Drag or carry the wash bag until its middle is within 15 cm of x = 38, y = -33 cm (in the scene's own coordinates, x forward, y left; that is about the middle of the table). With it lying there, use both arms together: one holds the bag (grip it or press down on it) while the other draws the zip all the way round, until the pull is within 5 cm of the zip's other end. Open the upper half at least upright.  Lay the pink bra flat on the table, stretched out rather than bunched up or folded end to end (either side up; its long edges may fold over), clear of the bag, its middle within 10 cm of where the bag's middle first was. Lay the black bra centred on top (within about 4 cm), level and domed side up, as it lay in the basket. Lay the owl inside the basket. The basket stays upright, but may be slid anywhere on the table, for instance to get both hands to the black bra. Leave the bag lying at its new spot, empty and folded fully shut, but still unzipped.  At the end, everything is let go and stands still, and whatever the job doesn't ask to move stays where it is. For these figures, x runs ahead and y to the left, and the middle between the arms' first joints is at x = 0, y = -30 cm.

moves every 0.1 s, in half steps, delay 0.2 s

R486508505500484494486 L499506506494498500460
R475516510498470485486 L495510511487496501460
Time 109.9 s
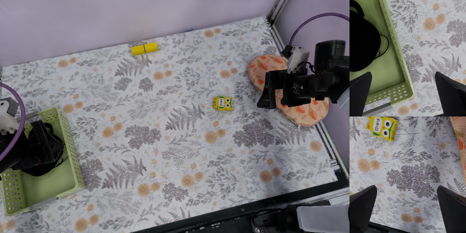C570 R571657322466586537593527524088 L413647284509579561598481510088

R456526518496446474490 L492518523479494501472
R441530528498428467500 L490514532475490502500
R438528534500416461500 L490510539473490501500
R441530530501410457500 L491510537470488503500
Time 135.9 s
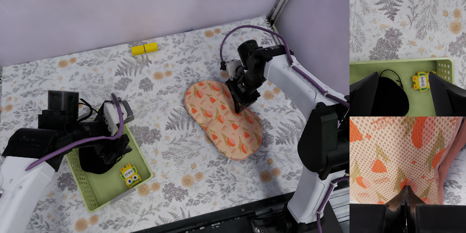C570 R548681322480598496587520545000 L465651292568568527546490412070

R375532439483516504500
R385532442483516504500
R405534451483514502500
R422534459483514502500
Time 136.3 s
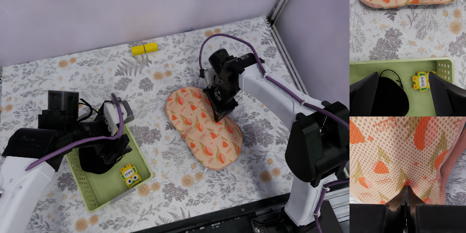C570 R530681314480598494589521540000 L465651292568568527546490412070

R449534473483512502500
R467534483485510500500
R478506490487506501500
R481478493487504501500
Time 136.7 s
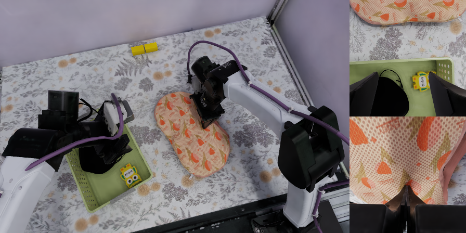C570 R521680309479598493591522536000 L465651292568568527546490412070

R479442484490506499500
R480416472492508498500
R481438446502524492500
R481454429514538487500
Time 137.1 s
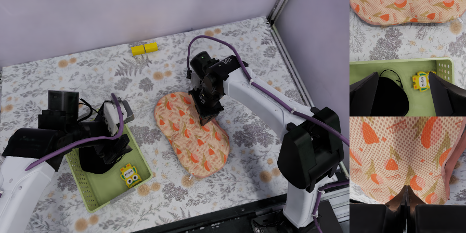C570 R519675311478597495591523533000 L465651292568568527546490412070

R481478421525550482500
R475500430534558480500
R471518445538564479500
R473526454540568479500
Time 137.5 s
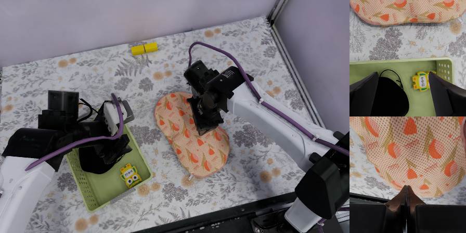C570 R516666298483598504596516523000 L465651292568568527546490412070

R474526458544572480500 L521510505
R477520459546572481500 L545522511
R481516460548572481500 L581540523
R487514462546570481500 L608558532
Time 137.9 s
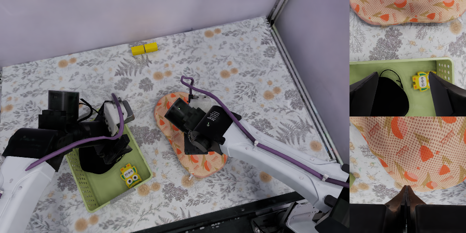C570 R511668286496597524600504500000 L466651292568568527546490412070

R501516465541566477500 L613572541
R508520469537562474500 L610578547498492500500
R500500500500500500500 L500500500500500500500
R500500500 L500500500500500500500
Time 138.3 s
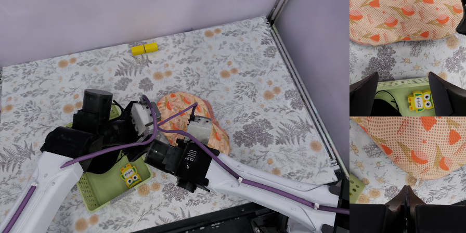C570 R507668277507592539597502478000 L480655294569568525543490410069

R510504501492486500500 L474488489
R507504506494494499500 L482486497
R500514500495496495500 L497488495
R502520500496496493500 L499488498
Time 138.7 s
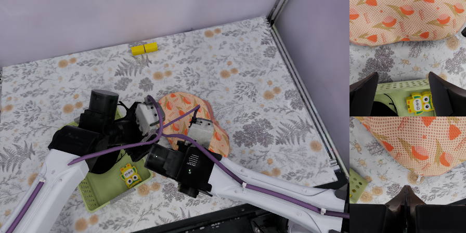C570 R507666276506591541597504476000 L481657294567570524543489411070

R502520500496498493500 L500486498
R502518500496498493500 L500486498
R505522497500502492530 L502486499503502497507
R508524494502506490530 L502488499503502497507
